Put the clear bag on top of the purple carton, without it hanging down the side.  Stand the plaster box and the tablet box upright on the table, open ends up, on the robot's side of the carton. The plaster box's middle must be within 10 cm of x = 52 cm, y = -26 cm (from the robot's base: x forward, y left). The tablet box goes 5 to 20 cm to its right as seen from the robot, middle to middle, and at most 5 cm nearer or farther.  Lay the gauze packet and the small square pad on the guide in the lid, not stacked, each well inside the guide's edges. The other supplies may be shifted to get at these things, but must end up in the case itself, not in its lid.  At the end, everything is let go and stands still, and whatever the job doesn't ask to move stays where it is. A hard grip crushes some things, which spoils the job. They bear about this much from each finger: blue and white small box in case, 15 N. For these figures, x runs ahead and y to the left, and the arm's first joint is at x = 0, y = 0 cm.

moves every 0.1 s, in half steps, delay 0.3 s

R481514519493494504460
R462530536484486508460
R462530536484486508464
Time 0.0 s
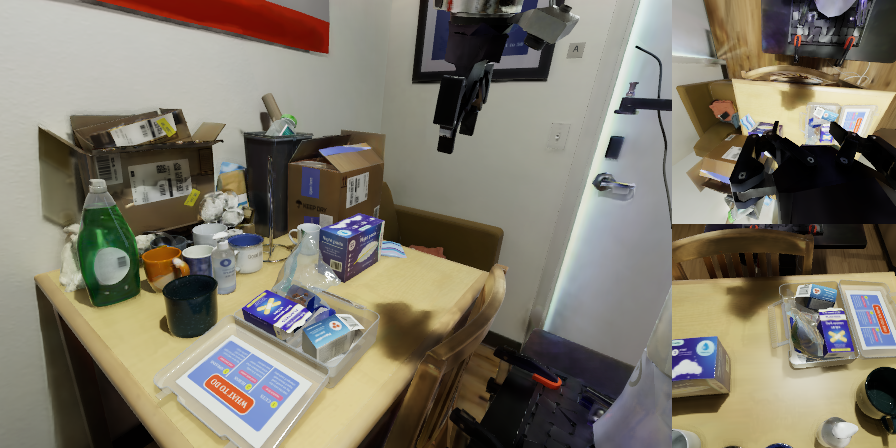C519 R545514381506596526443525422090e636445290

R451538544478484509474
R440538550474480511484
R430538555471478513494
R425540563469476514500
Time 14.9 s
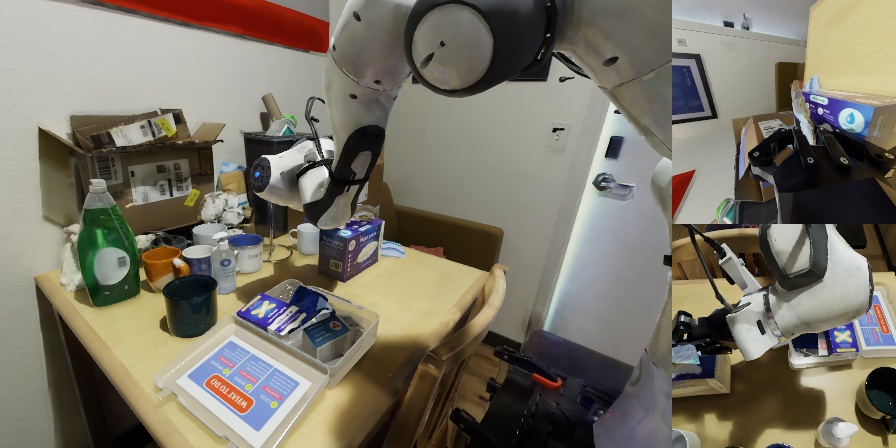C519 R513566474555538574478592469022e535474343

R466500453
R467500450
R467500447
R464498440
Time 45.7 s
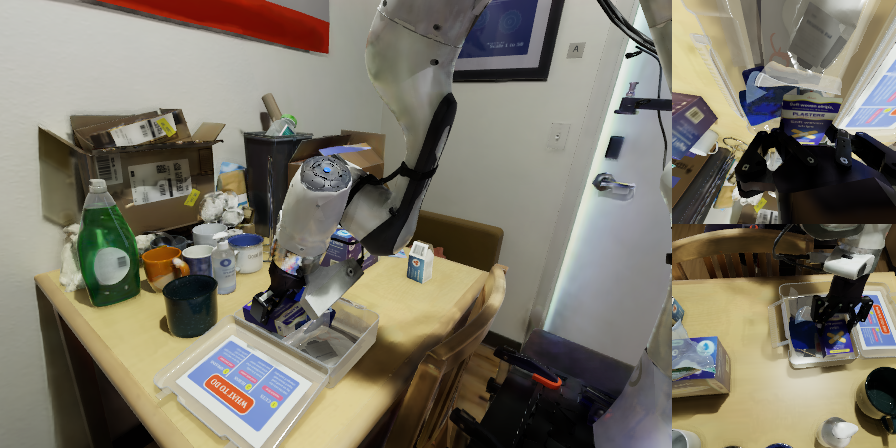C519 R473599395474589538444518419071e548456343

R496514500
R496512500
R497492499
R499474498
R505450497
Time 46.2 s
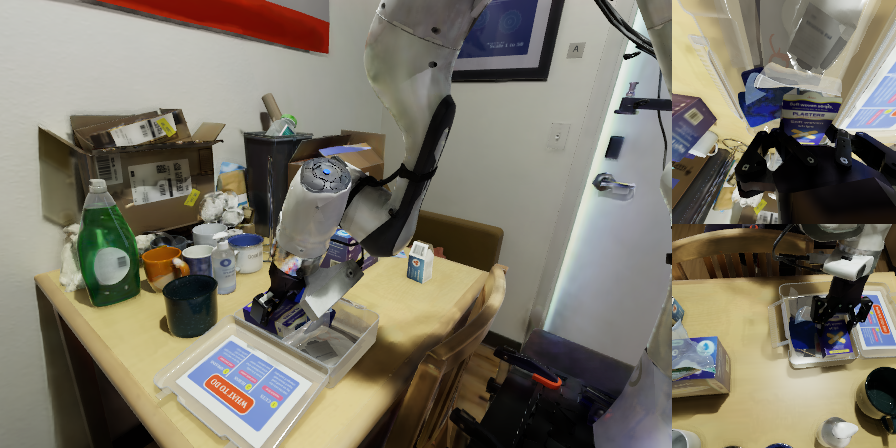C519 R473600395474589537443517419071e548457343

R514426497
R526406498
R535392497
R537410496
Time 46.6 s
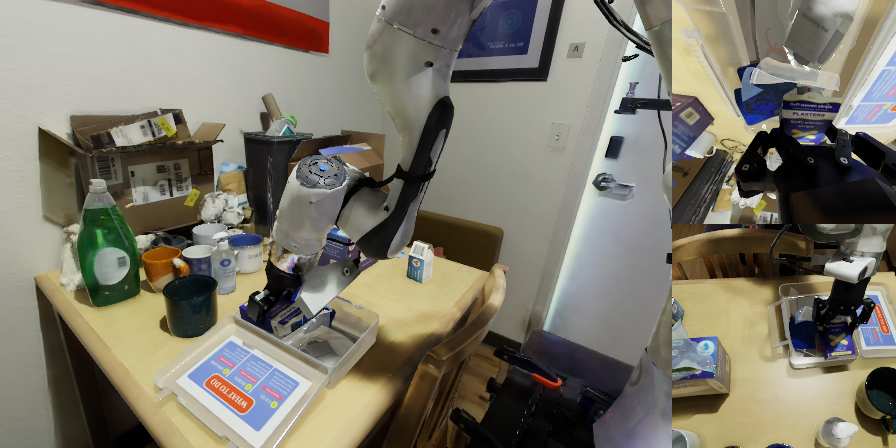C519 R470599395473589536443515419071e549456344

R537434494504500495500
R535458493503500494500
R530472493503500494500
R527478495503500494500
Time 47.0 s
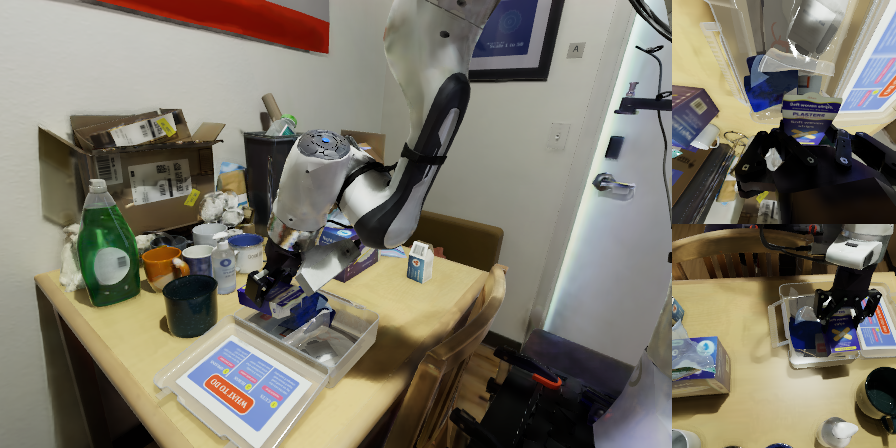C519 R471589396472589535443514419071e556451344

R523476497504500495500
R520476499
R513478500
R507484501
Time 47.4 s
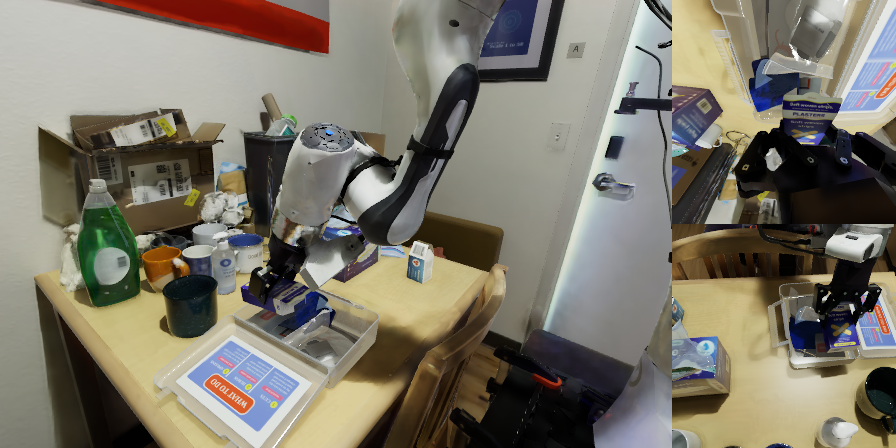C519 R472588395473590535443515419071e558449344

R503492501
hold
R496506502
R496508502
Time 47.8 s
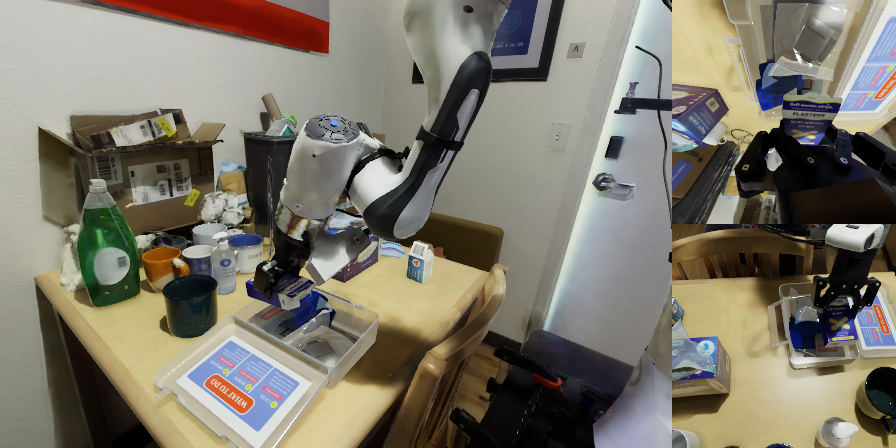C519 R475584395474589537443517419071e561446343

R495506503
R494506501
R494506501
R494506501
R495506503
R495504503
R493502504
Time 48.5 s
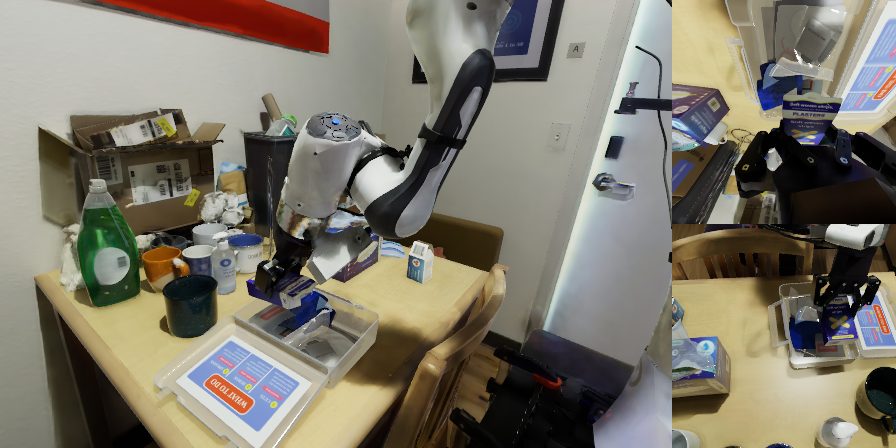C519 R475584395474589537443517419071e562446343

R492500502
R492500502
R494500501
hold
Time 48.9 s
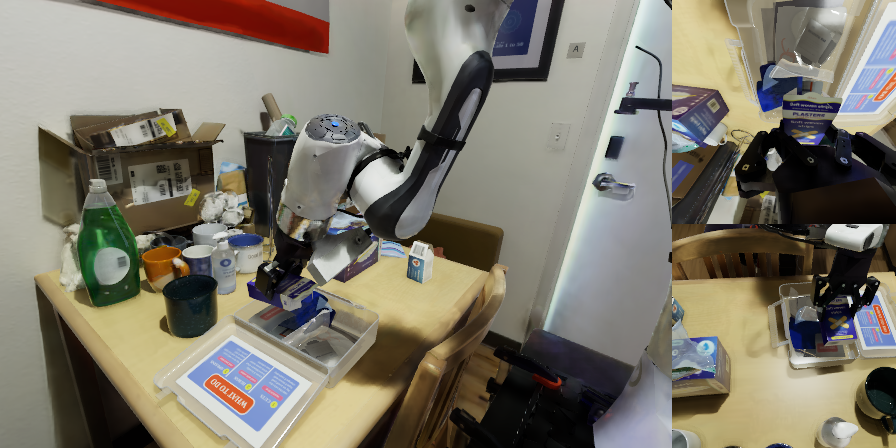C519 R475585395474590537443517419071e561446343

hold
hold
hold
R516494509500494491500
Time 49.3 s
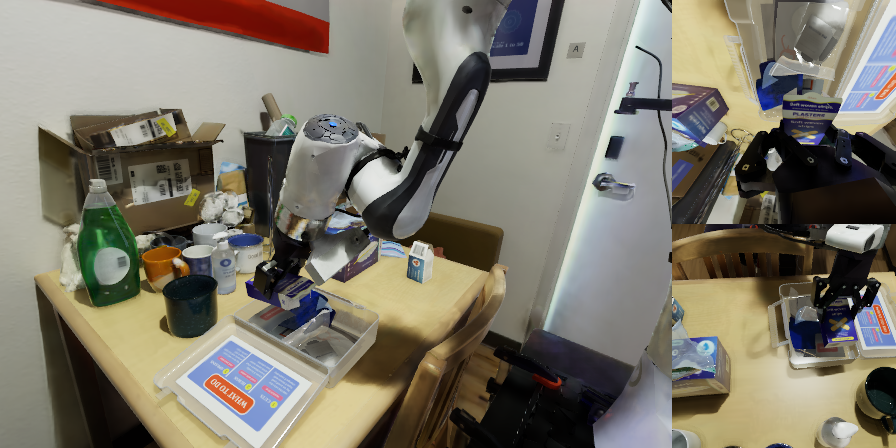C519 R474585396474589537444517419071e561447343

R531490520500490482500
R555482536499482469500
R576474546498478458500
R589464548498474454500
R596458544497472452500
